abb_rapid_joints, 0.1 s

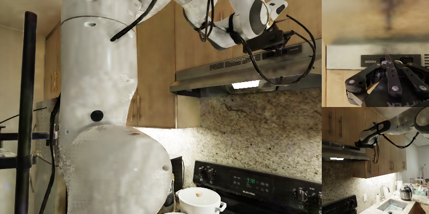R joints -1 -2 2 -97 -2 163 4, 747 18 942, 92 1 -39, -1 100 0, 0. Camera -92 -271 676, 60 80 5, 80 -60 -1
MoveAbsJ [-1.0,-2.3,2.0,-97.5,-2.2,162.9,4.0], vmax, fine, tool0;
g_MoveTo 0.0;

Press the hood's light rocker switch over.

MoveAbsJ [-1.0,-0.6,2.2,-95.5,-2.6,163.4,4.3], vmax, fine, tool0;
g_MoveTo 0.3;
